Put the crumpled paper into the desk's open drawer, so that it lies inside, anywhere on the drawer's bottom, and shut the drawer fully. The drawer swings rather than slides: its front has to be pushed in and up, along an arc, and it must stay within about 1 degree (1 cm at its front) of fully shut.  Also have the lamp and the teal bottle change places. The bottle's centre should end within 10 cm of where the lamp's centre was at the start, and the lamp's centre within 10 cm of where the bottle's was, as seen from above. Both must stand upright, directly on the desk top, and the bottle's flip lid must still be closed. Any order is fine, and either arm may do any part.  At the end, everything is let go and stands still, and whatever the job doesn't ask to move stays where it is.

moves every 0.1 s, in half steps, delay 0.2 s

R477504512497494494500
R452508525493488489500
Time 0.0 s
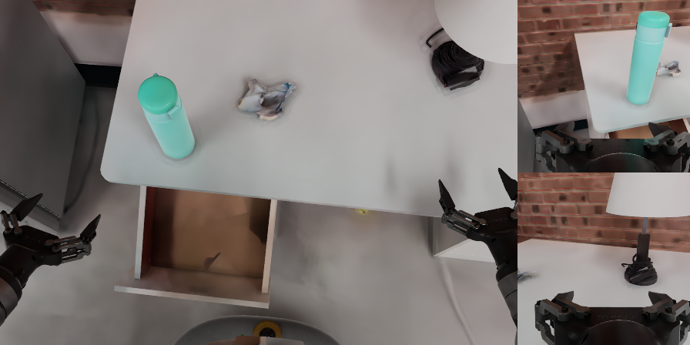C573 R588711319480530593598501521103e572687165 L424708302526558577595500468104e430675158

R437504534493484489500
R437502534493484489500e555500529
R439504532493484487500e557500533
R437506530493482487500
R439506532493482489500
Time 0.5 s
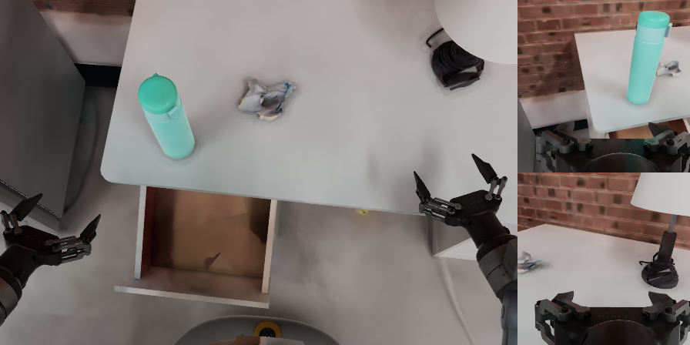C573 R577714325474538589595494531103e580688170 L424708302526558577595500468104e430675158

R441506534491480489500
R441510534491476487500
R441512534491474487500
R443514532489474487500
R445514533489472487500
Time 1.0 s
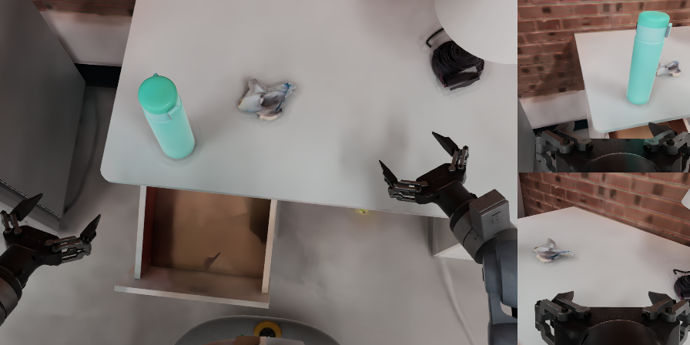C573 R561716333463548579586487549103e592690184 L424708302526558577595500468104e430675158

R449514533489470487500
R455518531487470487500
R457518530487470489500
R459518530487470489500
R461518530487470487500e532472605
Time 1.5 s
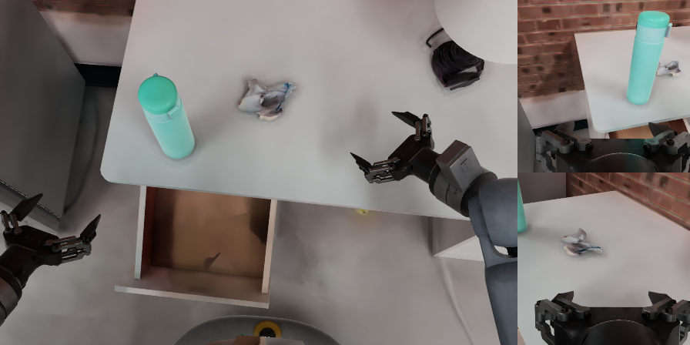C573 R547719340450561561569485571103e604688207 L424708302526558577595500468104e430675158

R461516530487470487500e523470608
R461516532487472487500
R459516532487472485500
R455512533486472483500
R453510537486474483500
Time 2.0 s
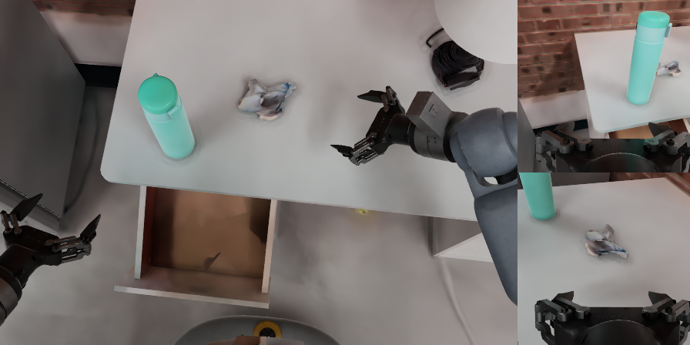C573 R536724346443573538545489588103e609682234 L424708302526558577595500468104e430675158

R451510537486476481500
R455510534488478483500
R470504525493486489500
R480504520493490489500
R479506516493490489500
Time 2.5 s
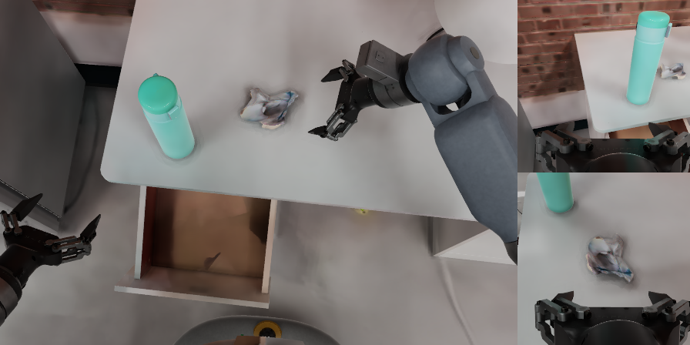C573 R524725353448583518523494597103e602675260 L424708302526558577595500468104e430675158

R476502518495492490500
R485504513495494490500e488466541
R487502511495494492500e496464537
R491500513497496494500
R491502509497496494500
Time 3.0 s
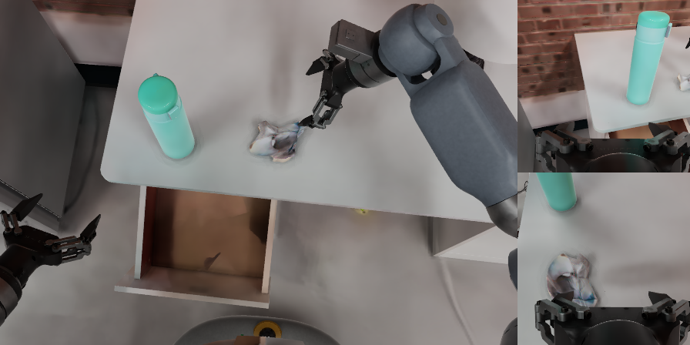C573 R519726357454588509516498599103e597669271 L424708302526558577595500468104e430675158

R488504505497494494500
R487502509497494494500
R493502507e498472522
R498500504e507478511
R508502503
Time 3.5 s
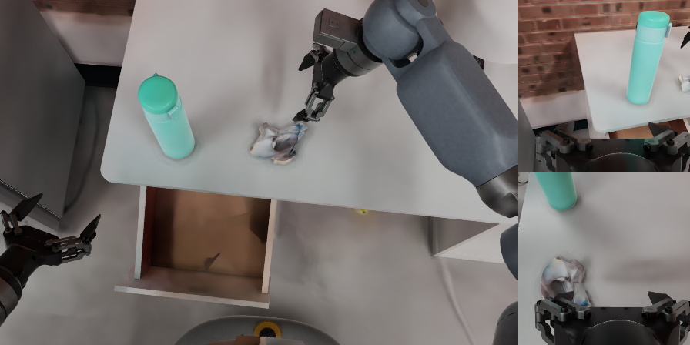C573 R515726359457590505511500599103e593665277 L424708302526558577595500468104e430675158

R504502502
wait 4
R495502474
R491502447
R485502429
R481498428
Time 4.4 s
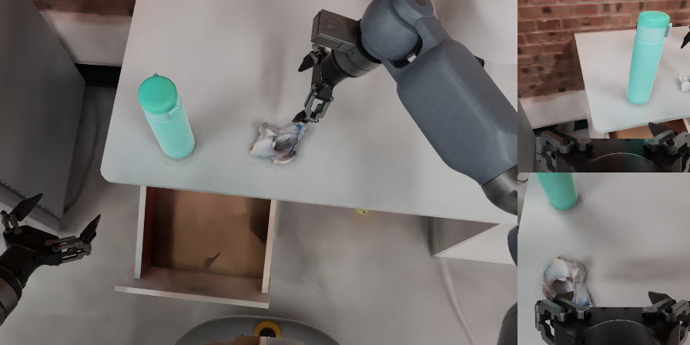C573 R516727355459591505512500599103e596663276 L424708302526558577595500468104e430675158

R479498434500496502500e531504471
R480500438e515522468
R481516454
R468528463e449582455
R467520475
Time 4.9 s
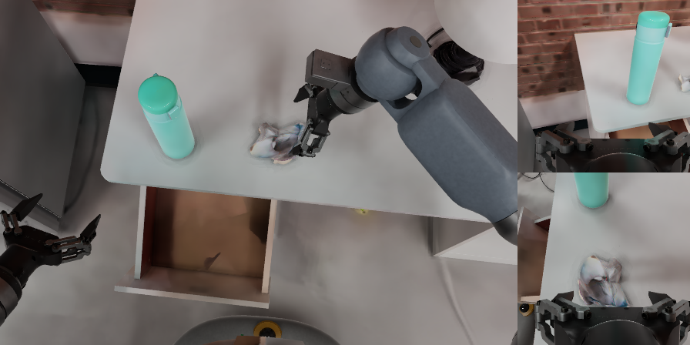C573 R514729341460592505510499599103e599670268 L424708302526558577595500468104e430675158

R487518495e502500498
R488520505e505494506
R490526499
R494518499
R490514499
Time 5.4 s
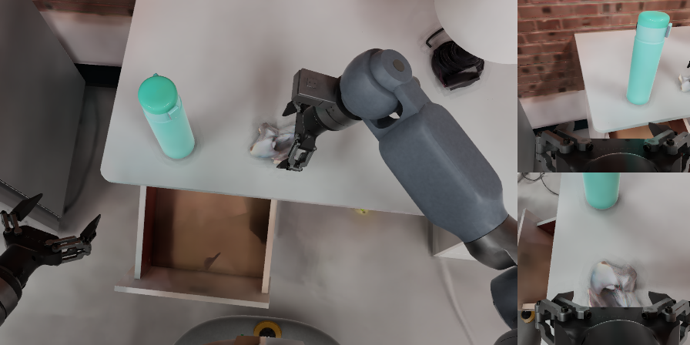C573 R509734338458591505511500599103e594679263 L424708302526558577595500468104e430675158

R490516499
R492516499e503494506
R492516499e507490505
R496514500
R496510500
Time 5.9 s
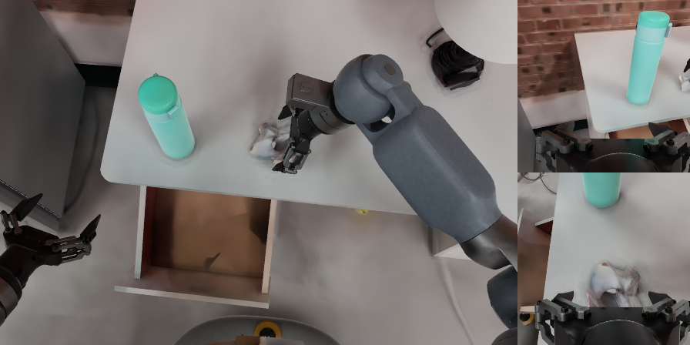C573 R507738338458591504510500599103e593679264 L424708302526558577595500468104e430675158

R496504498500498500460
R496502496500498500460
R496500498500498500460
R496500500500500502460
R498500500500500502460
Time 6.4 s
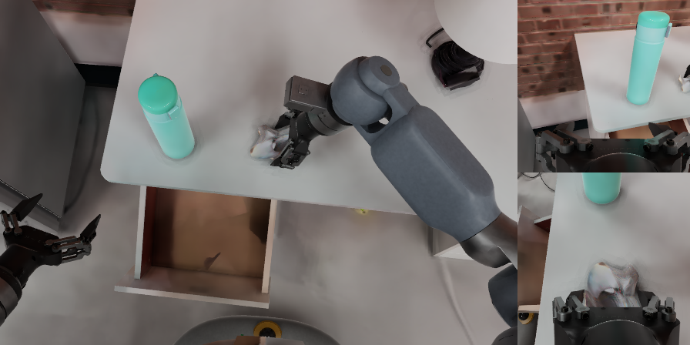C573 R507739338458591504510500599074e593678264 L424708302526558577595500468104e430675158

R498500500500500500460
R500500498500500500460
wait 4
R504472500
R508444499
R507434505
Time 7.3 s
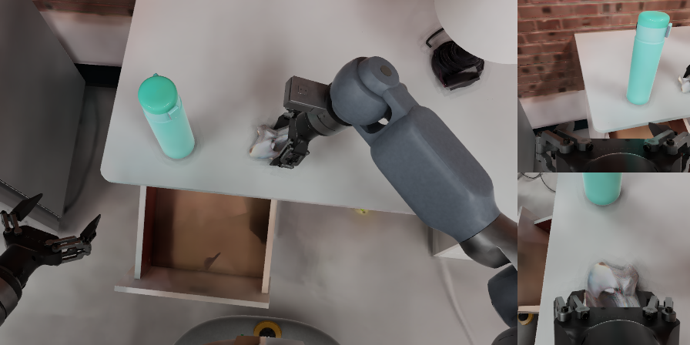C573 R506739338458591504510500600073e593679264 L424708302526558577595500468104e430675158

R496442500
R498468500
R494486503
hold
hold
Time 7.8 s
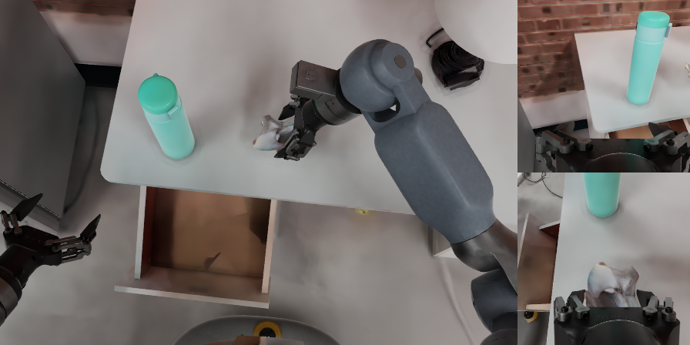C573 R508728338458591504510500599073e589683262 L424708302526558577595500468104e430675157

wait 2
R492498479509494505490 L503522492500500500460
R484498457515488509490 L508542481500500500460
R478500436517484510490e542516440 L509558473498500498460e495456466
R474496434519484512490e546510437 L509558473498500498460e479450468
R477500432521484510490 L511562471496500498460
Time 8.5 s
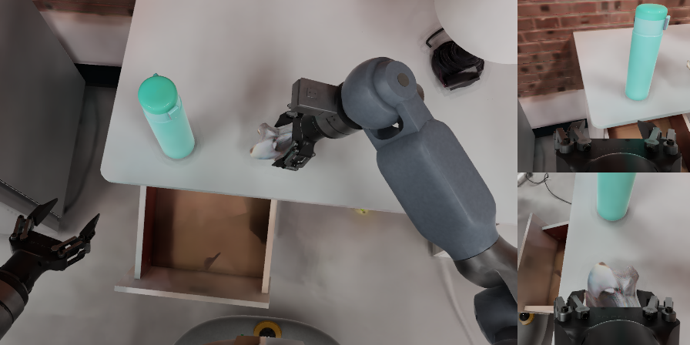C573 R506728333454589508505494600073e591685256 L425712301526557578595501468070e432673155

R473502428519482508490 L511560473498500498460
R473504428519484508490 L510558475500500498464e480464482
R474506434519486506490 L509558473498500498477e464458483
R477514432518486500490e522504440 L511560471496500500491
R477518432518488496490 L512556475
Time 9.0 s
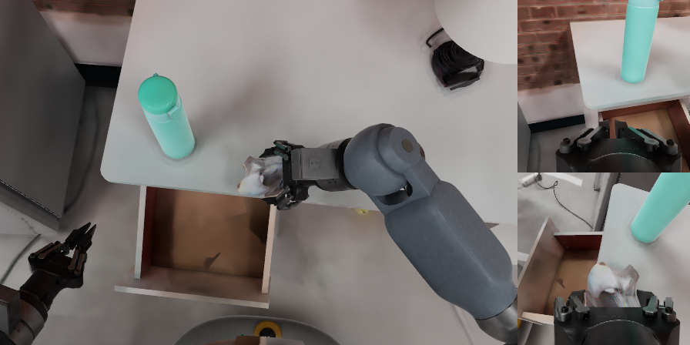C573 R500729317446582517494476597073e599689240 L428726295527557578595500468005e429664150

R475526430514488495490 L512554475e473478495
R476530434514488495490 L510554475e460474498
R476538442513490493490e493514448 L511556471498504500500
R476546442511492491490e483518447 L511554473
R471552455505494493490 L509556473
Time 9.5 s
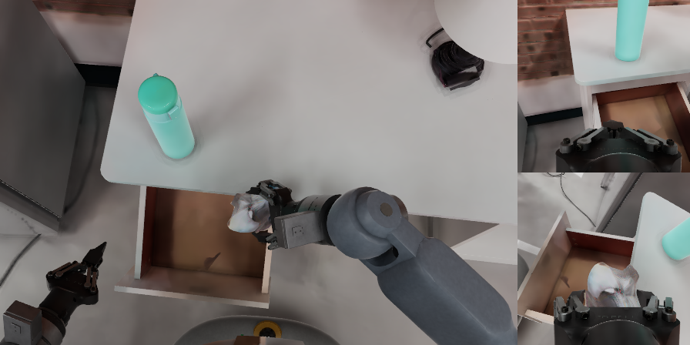C573 R495735303448582524484462591073e602690228 L431738290526557578595500468000e423659149

R473556470504494496490 L510554477e475494506
R479564486503496494490 L508554479e465494509
R481570488501496494490e462524478 L511556473498504500500
R479570494499498494490e456526478 L511556473
R482572500 L510552477
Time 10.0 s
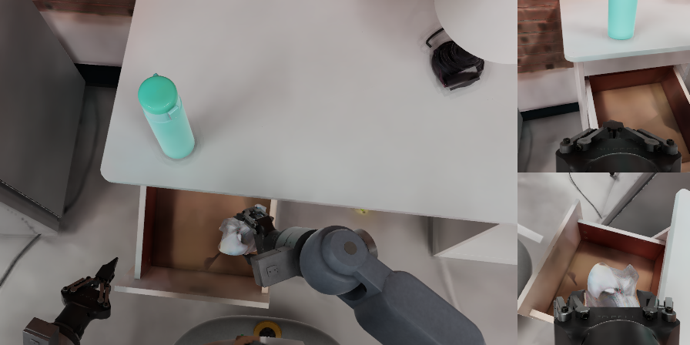C573 R490749296452583527477458588073e597694221 L433751284527557578594500467000e420659150

R482570506497498494490 L510552479e487508509
R484574502497498494490 L510552477498502500500e481508512
R482570506499498494490e462518498 L510552477
R486572503497498494490e460516498 L510552477
R482570502498500496490 L510552479
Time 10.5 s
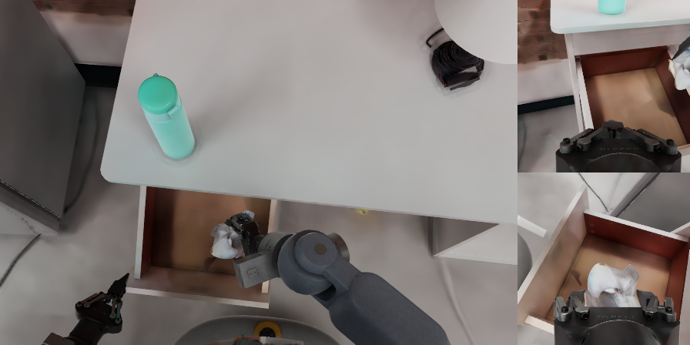C573 R485765297455585527475459588073e588698219 L436763279529557577594500465000e418661152

R487570507497500494490 L510552477500502500500e491516513
R482572502497498494490 L510552479e485516515
R485570508 L510554477
R484572504497500494490 L512554477498502502500
R484572504497500492490 L510554477
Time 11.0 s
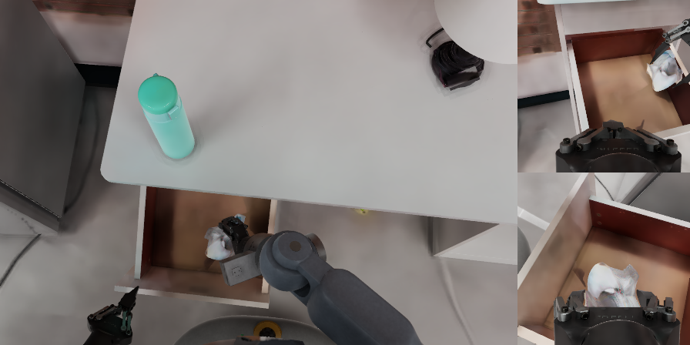C573 R480782299458587526473461588073e578702221 L439775273530557577593501464000e418665155

R482568506e471504533 L510554481500502500500
R488568505500498496490e477500534 L512558483e494528525
R497564510499498494490 L515566485500504500500e493534531
R493556509 L515566487500504498500
R497536506 L507546491
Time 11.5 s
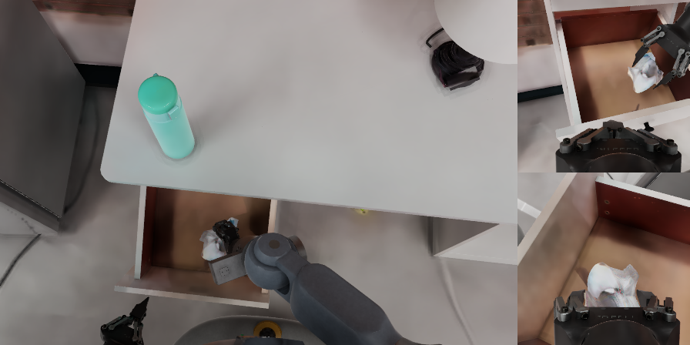C573 R476798300462589525471463588073e571703226 L442788269531557576592501462000e419671159

R500530504 L507538493502502500500
R499526508e497496528 L510536499504504500500
R499524508e499494532 L508538499e495526529
R505520512 L506532497500502498500e490518525
R505514506 L504520498
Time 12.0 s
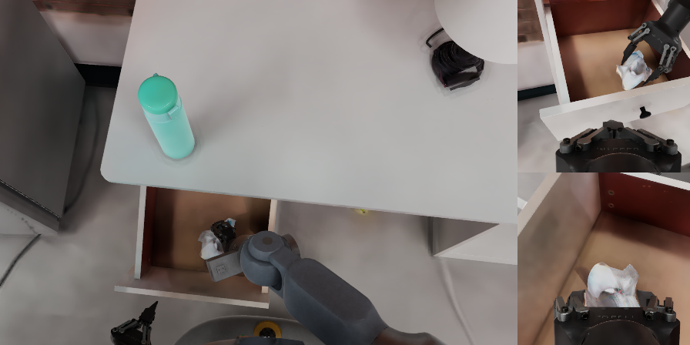C573 R475807302462589524471463588073e567703230 L445799268533555577591501459000e420679165

R498512502 L502514502
R498512504 L504512504502502498500
R501514506e500494524 L504512504
R501512506e501494526 L502514502
R505512508 L504512502
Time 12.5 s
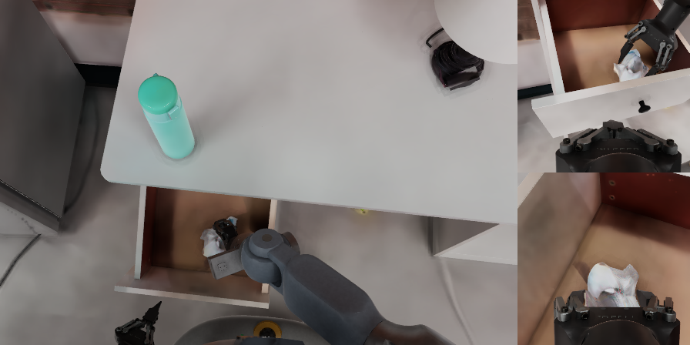C573 R475810303462589524471464588073e566703233 L445803268535554577591501458000e420682169

R505512506 L506510503
R498510504 L506510501502502500500e491508515
R498506502500500500522 L504506502e491504511
R500502500500500500522e501496512 L500504500
R498500500500498500519e503496512
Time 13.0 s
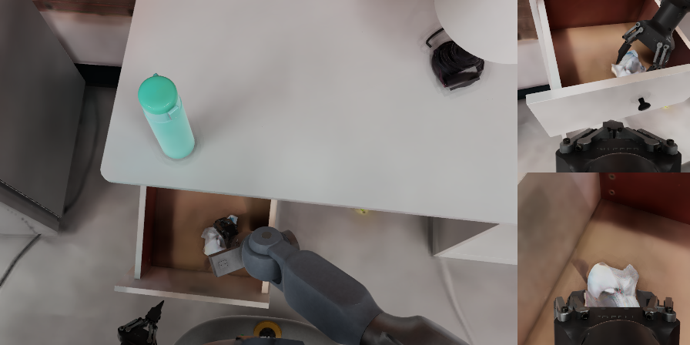C573 R476813305463590524471464588074e565702237 L446805269536553577591501458000e420684171

R502500504500498498507
hold
hold
hold
hold
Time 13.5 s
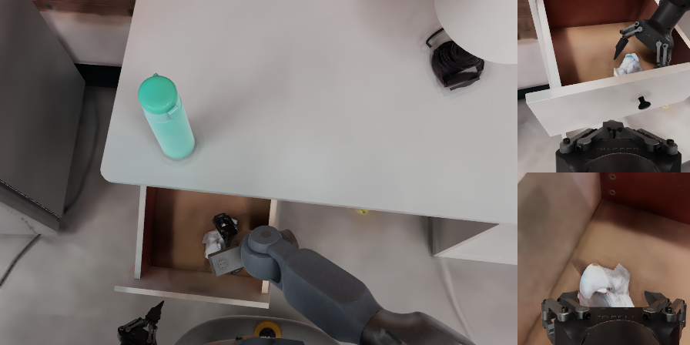C573 R476813305463590524470464588094e566702238 L446806269536553577590501457000e419684172

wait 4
R505474487
R508446477
R514430477503502506500
R518428478505506510500
R528434479503508510500
R530434481503508512500
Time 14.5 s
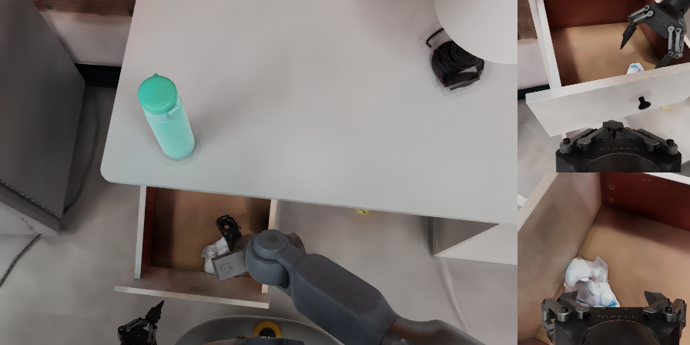C573 R479804302463589525472463589094e574701234 L446806269536553577590501457000e419684172

R537436488505510514500
R545440488507512513500
R545440488508512515500
R541444488505512514500
R541444490505512514500
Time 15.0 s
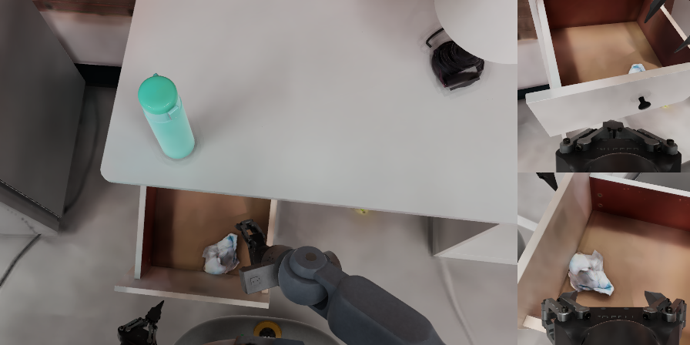C573 R490789298457584532484457589094e590697222 L446806269536553577590501457000e419684172

R541442490505512514500
R545446488505512512500
R543442488507512513500 Le490498503
R543440486508510515500 Le490498503
R545444486505510514500
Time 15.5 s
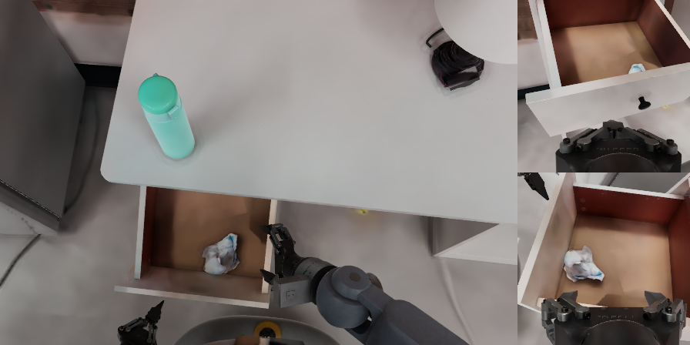C573 R501776295452578541498452588094e603690209 L446806269536553577590501457000e419684172

R545444490505512512500e533462443
R545442490505514514500e531458443
R543444490505514514500
R546444496507516511500
R544440500507518513500
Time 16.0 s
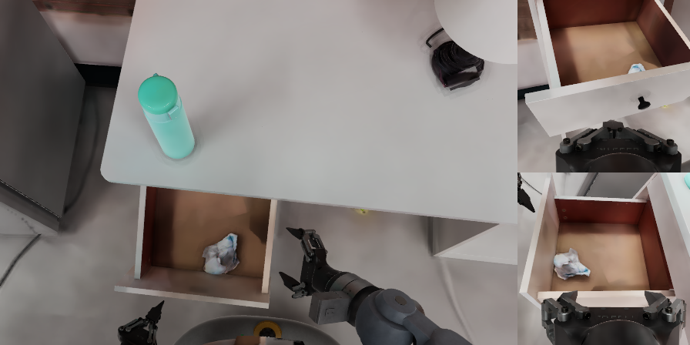C573 R513763292449570550514449585094e613680196 L446806269536553577590501457000e418684172

R544444498505518514500
R543446506505522514500
R542444514505526514500
R541446524506530516500
R541448530507532513500
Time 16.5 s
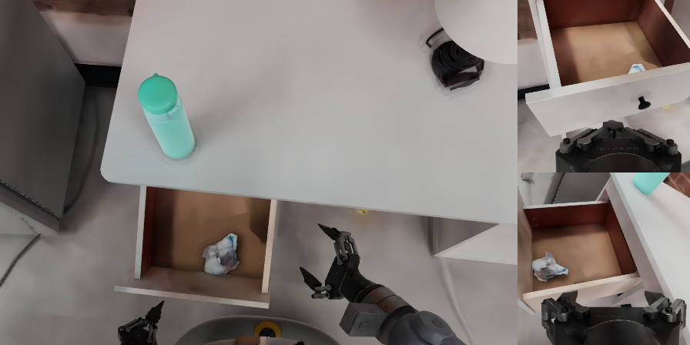C573 R524750293452561563535448578094e618669186 L446806269536553577590501457000e418684172

R535452533505534514500
R529454533505534514500
R530456539505534514500 L502490520
R532460541503534514500e448530463 L504482538
R534458545505534514500e442536465 L505470550
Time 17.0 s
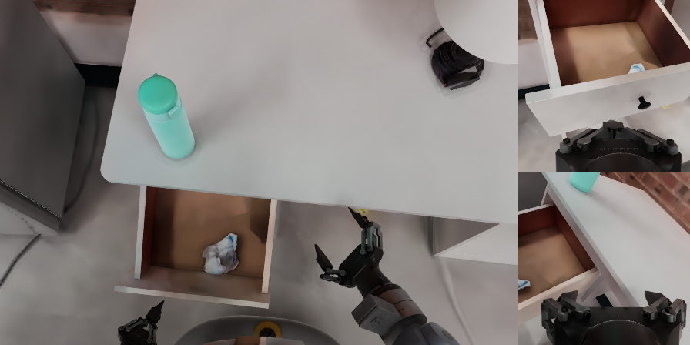C573 R534738301466553578562451561094e614669178 L446806269536553577590501457000e418684172

R537458547507534513500 L505468550504500498500
R536464545505530512500 L505458552506500497500
R536466543505526512500 L506448560508500497500
R538466544509524511500 L508436578512500495500
R540470544509524511500 L508436580512500495500
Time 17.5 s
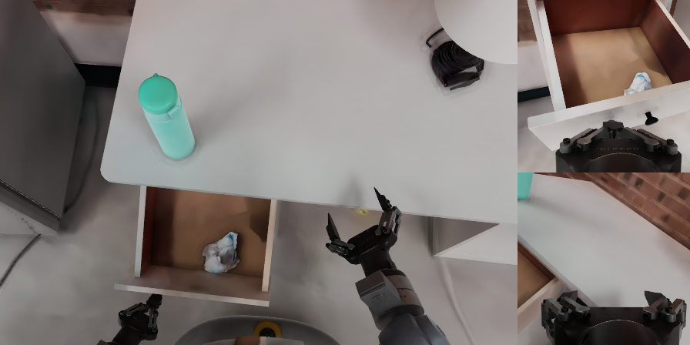C573 R542730312484547587582457538094e602677172 L447801278536554576590500457000e416683173

R540474542507522509500 L505440576512500497500
R545476548507520509500 L506440578512498497500
R549476551509520511500 L506442580510498497500
R551476551509520511500 L505446576510500497500
R551478549511518511500 L506446578512500497500
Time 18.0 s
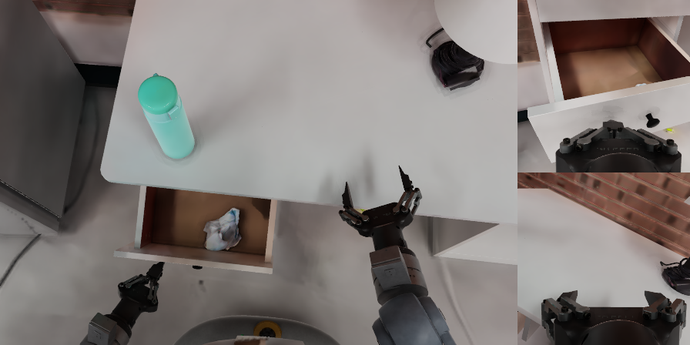C573 R552723323497540591591464519094e592684173 L449789293538548579590499457000e414684175

R553476553511520511500 L505450576510500497500e510518519
R553480551509520509500e460532526 L505452574510500497500e512520521
R549480549509516509500 L503456570510498497500
R549484546509516509500 L504460566508498497500
R549480546509516509500 L504464566508498497500
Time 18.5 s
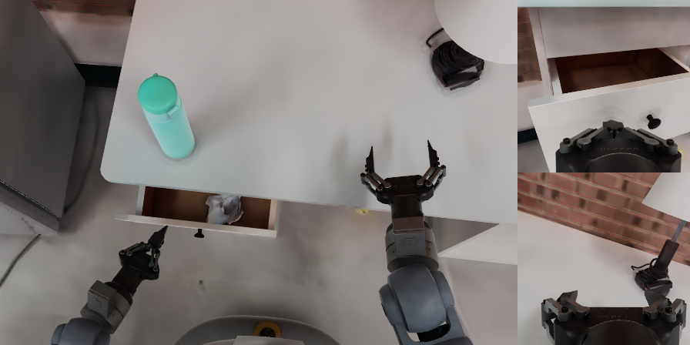C573 R564718336508533594596473501094e584692178 L450779309539542582590500457000e414687180

R547480546509516509500 L504464566508500497500
R551478545511518509500 L503472554506500497500
R549482546509518511500 L500478542
R549482546509516511500e498516546 L499486530504500500500
R549480546509516509500e507512550 L501486526
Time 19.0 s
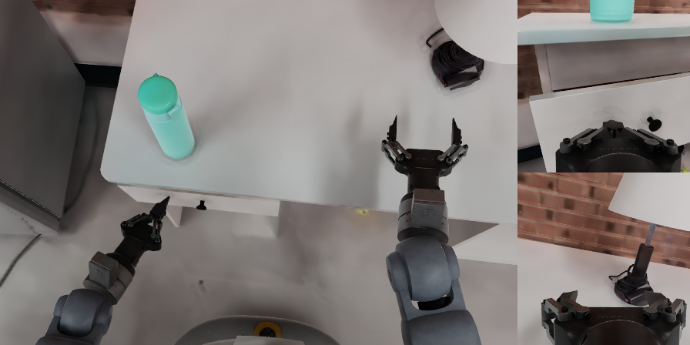C573 R574714347519527594597482486094e577698187 L452772322540537584590500457000e415691186

R547480546509516507500 L500490522
R542482544509514509500 L502492518
R533488529507510505500 L501494512502500498500
R530490523504510504500e517502529 L501494508
R526490524505510506500e521500530 L501496508
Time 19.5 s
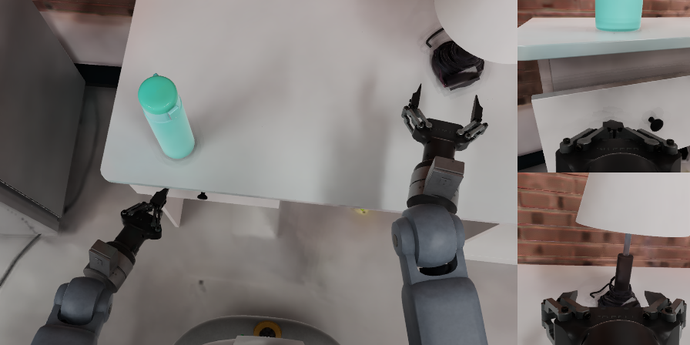C573 R585710358528522593596492473094e575701198 L452770328540536584590500457000e415693189

R522486524504508504500 L501496510
R516492517504506504500 L501496508
R515496515504506504500 L501496508
R517496512502506502500e520496516 L501496508
R515494511e526494516 L501496508
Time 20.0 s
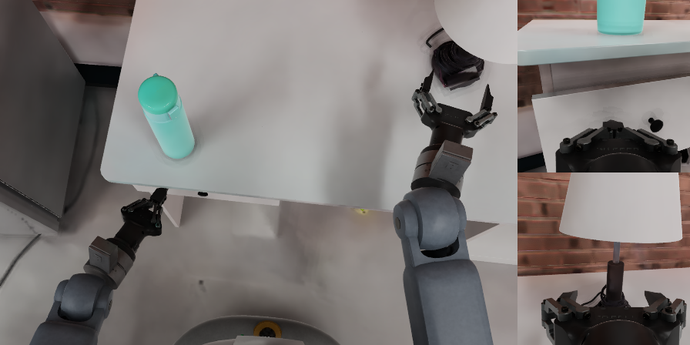C573 R590708363534520592594497466094e576702205 L452770329540535584590500457000e415693190

R511492509502502500500 L501496508
R509494507502502502500 L501496508
R511496507502504504500 L501496508502500500500
R513494509502504504500e515496513 L501496508
R511496505e521494510 L501494508
